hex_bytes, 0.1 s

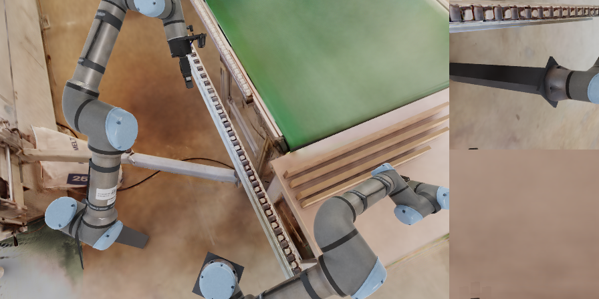R 703 1165 363, -20 86 46, -92 -1 -40, 87. L -125 787 602, 21 64 -74, 17 -77 -62, 88. Camera 1187, 0 91 41, 100 0 0

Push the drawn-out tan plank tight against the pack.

7F17FE812800800800000800800800800800800000
